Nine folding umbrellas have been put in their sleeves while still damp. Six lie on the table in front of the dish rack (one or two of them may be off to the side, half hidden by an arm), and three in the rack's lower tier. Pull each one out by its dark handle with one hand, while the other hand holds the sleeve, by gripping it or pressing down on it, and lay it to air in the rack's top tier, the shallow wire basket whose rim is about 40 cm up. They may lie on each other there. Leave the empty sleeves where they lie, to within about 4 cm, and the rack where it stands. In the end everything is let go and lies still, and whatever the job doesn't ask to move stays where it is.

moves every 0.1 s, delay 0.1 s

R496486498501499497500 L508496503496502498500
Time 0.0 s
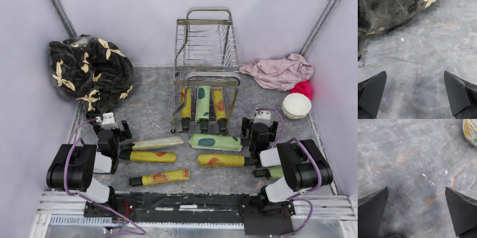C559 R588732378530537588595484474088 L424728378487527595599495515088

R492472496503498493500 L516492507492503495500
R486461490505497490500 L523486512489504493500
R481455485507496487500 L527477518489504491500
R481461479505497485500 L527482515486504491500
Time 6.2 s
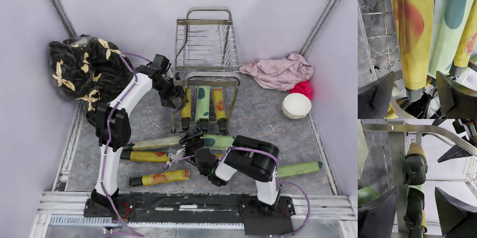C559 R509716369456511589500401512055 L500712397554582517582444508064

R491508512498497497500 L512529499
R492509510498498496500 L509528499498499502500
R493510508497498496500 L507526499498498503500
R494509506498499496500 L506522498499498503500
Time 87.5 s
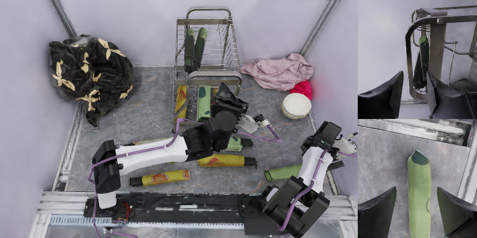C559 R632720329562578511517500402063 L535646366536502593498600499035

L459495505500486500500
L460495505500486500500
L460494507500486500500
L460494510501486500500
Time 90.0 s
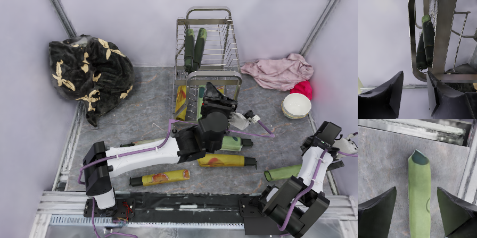C559 R632720329562578511517500402063 L524644366524501597498600499035

hold
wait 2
R486499502500502504500 L501505494495502498530
R472498504499503508500 L502512488491504497530
R459497505499505511500 L502519485487506495521
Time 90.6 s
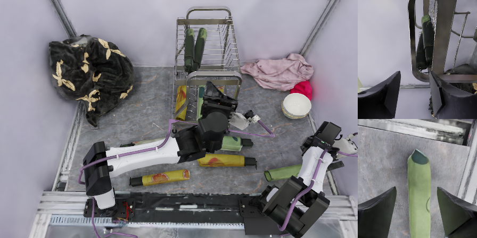C559 R631720329560579510517500401063 L524645366524502597498600498054

R453494505499506513500 L501520483485507493500
R452495502498509514500 L498518482484507491500
R464497496498510511500 L494509486487505492500
R463499496497510512500 L492506487487504491500
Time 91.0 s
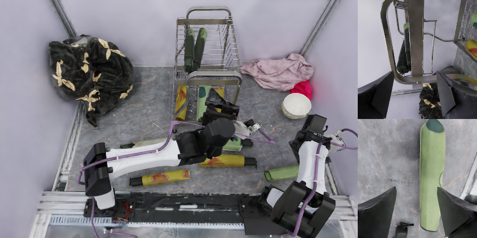C559 R618719333551585510517501402063 L527654362529514595499599485065

R459500496498510513500 L492507488486504490500
R452500500498509515500 L493510487484505489500
R461500500499508513500 L493504488487504490500
R460501498498509513494 L493504488487504490500
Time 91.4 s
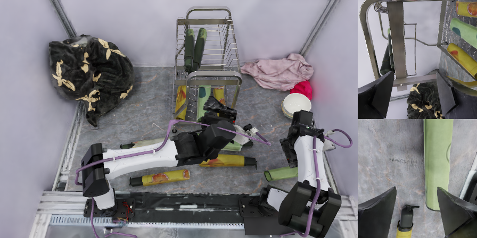C559 R607719334543590506513501401063 L527661359535525590502596473065

R458503498498509514494 L493506488486505490500
R449503501498508516500 L493511487484505489500
R460502500498508513500 L493507489487504491500
R460503499498509513500 L493511489487504492500
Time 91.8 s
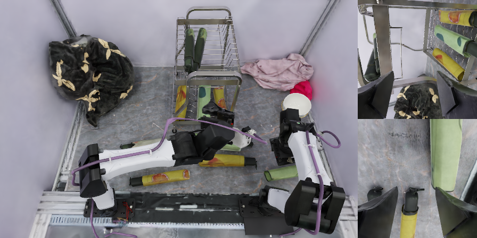C559 R595720335533594504509501400058 L528665356541533585507592461065

R458504499498510514500 L493515490486504492500
R450505499498509516500 L493520490484505492500
R461504498497508513500 L492513493487503493500
R462506496497508513500 L492516492484504491500
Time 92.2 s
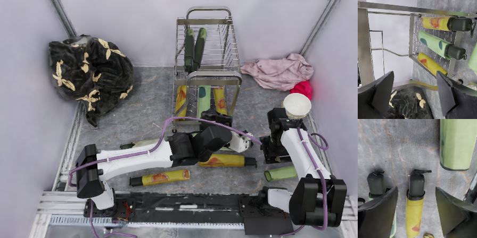C559 R584722337523597504504503400058 L529673353547542578508586449065

R461508495496509513500 L493521490481505489500
R467506495496507511500 L493529487476507488500
R478505493495506508500 L495531486474508487500
R490504492496505505500 L499531484474509486500
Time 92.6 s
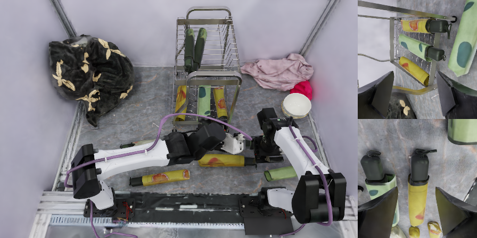C559 R574723338513599502500502400058 L528683351554551567509575435065

R495503492496504503500 L501531483473509485500
R496503492496503502500 L505529482473509484500
R497503491496502502500 L507526482474509483500
R497503492496502502500 L508524482474510483500
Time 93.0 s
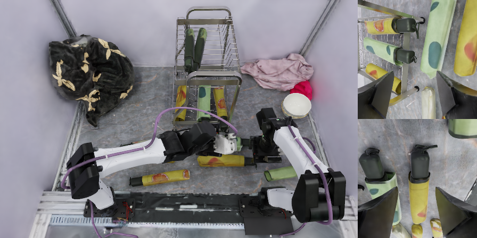C559 R573723338511599502497502400058 L527698348562563548508555417065

R498503493497501501500 L509524481474510482500
R499503493497500500500 L510522481474510482500
R500502493497500500500 L511521481475510483500
R500501495 L512512484481508486500
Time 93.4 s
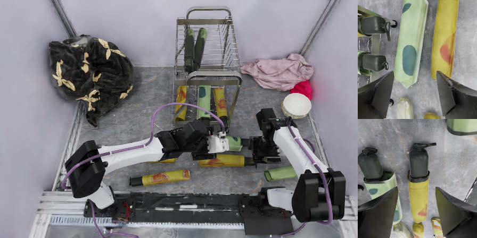C559 R572724337510600500495501400058 L526709344571564528507533406065

R500501496 L512513486483508488500
R500501498 L510514487484507490500
L507515489485506491500
L504514491486505493500
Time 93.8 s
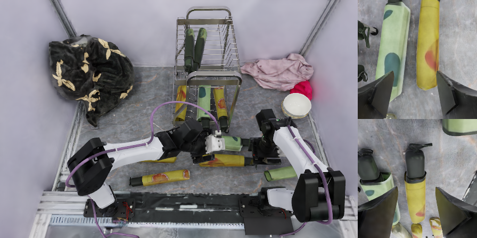C559 R572724336510600499495499400058 L529715340578561513503517402065

L504507492489504493500
L504504493491504494500
L504503494492503494500
L503505495492503495500
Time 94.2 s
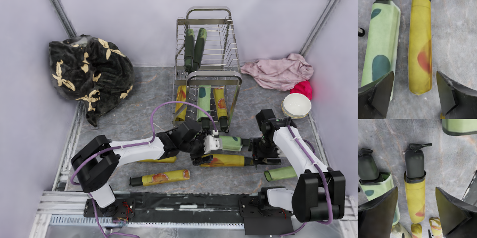C559 R572724336510599499496499400058 L529719339581558505500509400065

L501507495491503496500
L500508495491503497500
L500506495492503497500
L500503496494502497500
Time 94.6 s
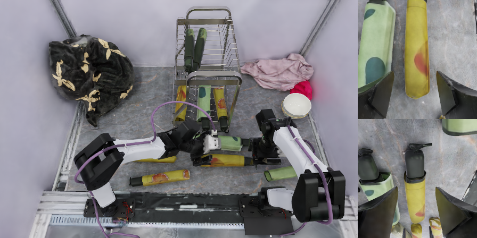C559 R572724336510599499496499400058 L530722338583556500498504400065

L500500496495501498500
L500499497496501498500
L499499498497500499500
L499499498497500499500
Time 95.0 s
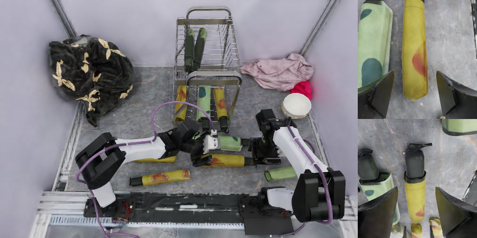C559 R572724336510599499496499400058 L530722337584555498497502400065

L499500498
hold
hold
hold
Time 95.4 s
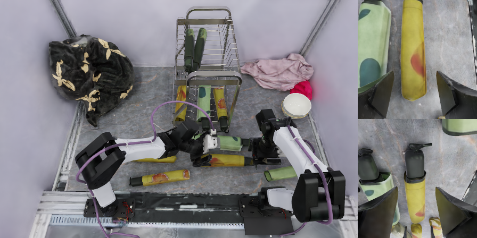C559 R572724336510599499496499400058 L530722337584554497497499400065

hold
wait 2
L501507502
L503516503500498500500
R500507502500499500500 L506523503
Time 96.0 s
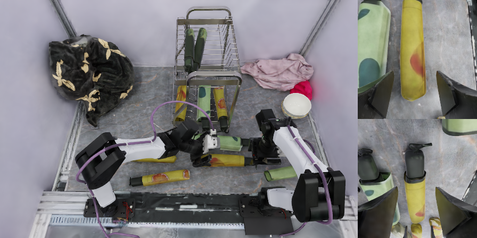C559 R572724336510599499496499400057 L530722337584554497497499400065

R499515504500498500500 L507528503
R499523504 L509526503
R499526506 L511523503
R500525507503498500500 L511519502503499498500
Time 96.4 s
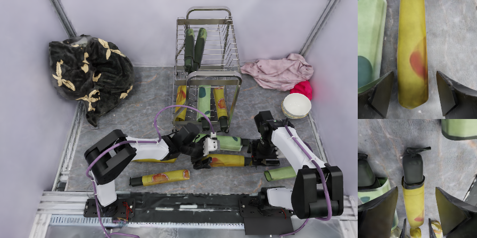C559 R572729335510599496496496400057 L531732337583555496498496400065

R500525509504498500500 L510516502503499499500
R500522509504498500500 L508511502503498499500
R500519509504498500500 L507506502503498499500
R500512509504498500500 L503508500502498501500
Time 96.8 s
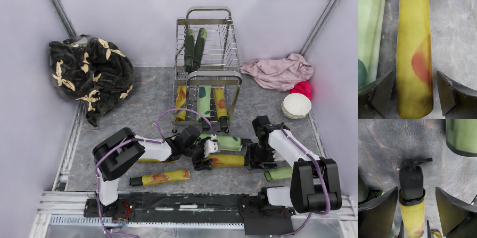C559 R572736335510599495497496400057 L533737338584554497498497400065

R500507508504499500500 L499511499501498503500
R501503507503499500500 L496515498500498505500
R501503505 L496516497500498505500
R501503503 L494518496499498506500
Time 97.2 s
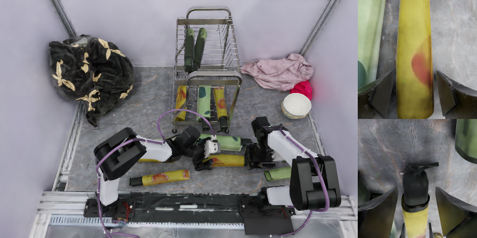C559 R572738337510599498497498400057 L533737338584554497499497400065

R501503502 L493520496499498507500
R501505500 L493519496498498507460
R502507499500499499500 L493519495498498507460
R502507499 L492519494498499507460
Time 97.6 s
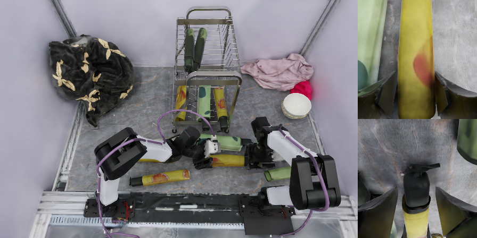C559 R572739337510600498497498400057 L533737339585553498499498400048

R502505501 L492519494498499508460
R502503502 L492519494497499508460
R502502502 L492519494498499507460
R502501502 L492518494498499507490
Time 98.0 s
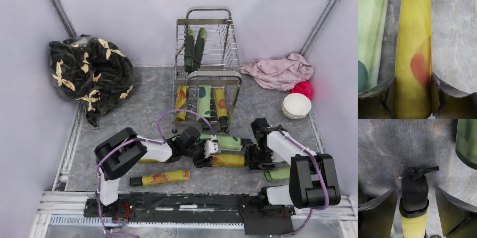C559 R572740336510599497497497400057 L533737339585553499499498400041

R502501501 L492518494498499507490
R502501501 L492518494497499507490
R502501501 L492518494497499507490
L492518494497499507490
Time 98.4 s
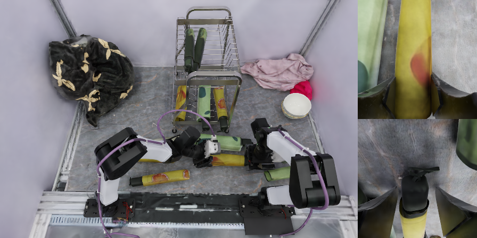C559 R572740336510599497498497400057 L533737339585553499499498400041

R502501500500500499460 L492518494497499507490
R501501500500500499460 L492518494497499507490
R502501500500500499460 L492518494497499507490
R501500498499500499467 L492518494498499507490
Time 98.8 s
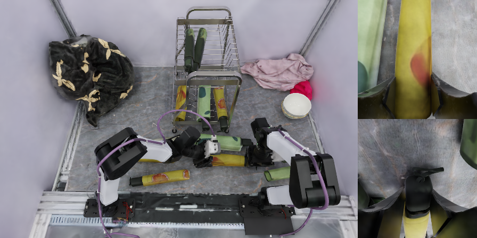C559 R572741337510599499498499400034 L534737339585553498499498400041

R501500498499500499467 L492518494498499507490
R501500498499500499467 L492518495498499507490
R507498500 L497509497499499503490
R512495501500500500490 L502499500501499499490
R523491501500500499490 L502498500
R532487501501499497490 L502496500501499497490
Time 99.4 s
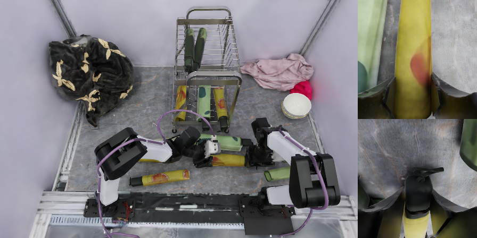C559 R573741337510599498498498400034 L534737338585553498499498400041

R540486503501498492490 L501497500
R546486506502497487490 L501497501
R541487508502496486490 L501497500
R546486511502495483490 L501497500500498499490
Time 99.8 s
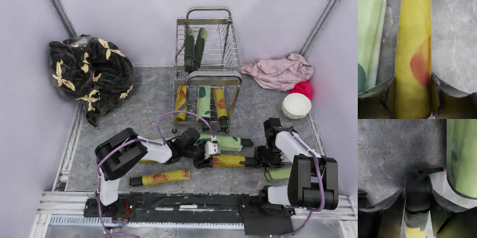C559 R583740336514599496497497400034 L534737338586551499499499400041

R550486514503495481490 L501498500
R548487515503495481490 L501498500
R553487517503494479490 L501498501501498500490
R558487519503493476490 L500498501501497500490
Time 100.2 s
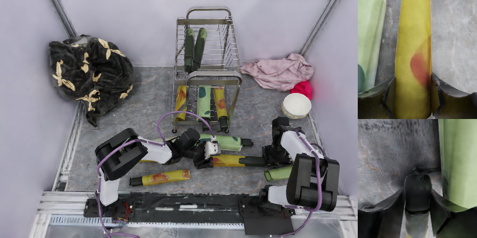C559 R592739336522597496498497400034 L534737338586551499500498400041

R557487518502494477490 L500498501
R561485521503493477490 L499497502
R564484524503492476490 L499497502500497500490
R560483523503493478490 L499498502500497500490
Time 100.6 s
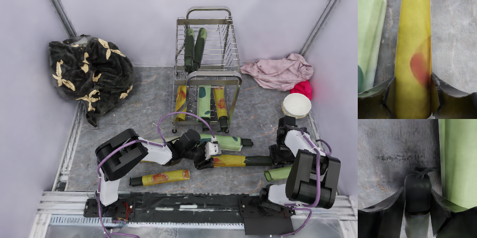C559 R602740338532595497501497400034 L535737337586551501502499400041

R560482524503493480490 L499498502500496500490
R558482524504493482490 L499498502501496500490
R556482524504494485490 L499498501500496501490
R551482523504494486490 L499498502500497501490
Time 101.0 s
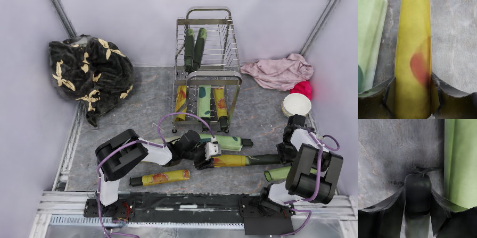C559 R612740340538592499506497400034 L535737337586550502503499400041

R542483522504495488490 L499498502
R536483521504496489490 L498498503
R531483521505497490490 L498498502500497501490
R530483521505498491490 L499498502
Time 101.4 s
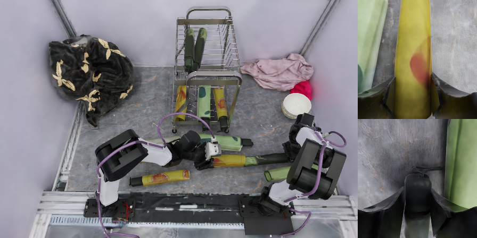C559 R619740342541591500510495401034 L535737337586551503505498400041

R529483521506498491490 L499498502
R529483521506498492490 L500498502
R529483522507498492490
R528483523507499493490
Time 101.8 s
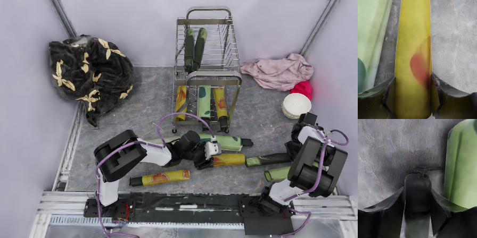C559 R622740342543590499512493401034 L534737338585552506508499400041

R524483523508499493490 L501499499
R521483523508500493490 L502499499
R518483522509500493490 L502499499
R518483521509500493490
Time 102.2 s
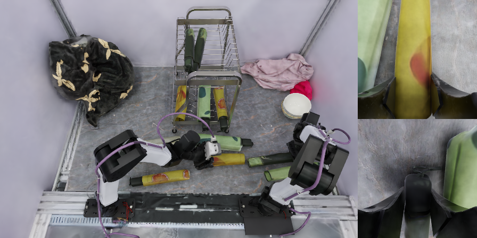C559 R624740342543590499513492401034 L534737338585552506508499400041

R518483521509500494490
R518484521509500494490
R516484520508500494490
R511488515506500496490
R503494507503500498490
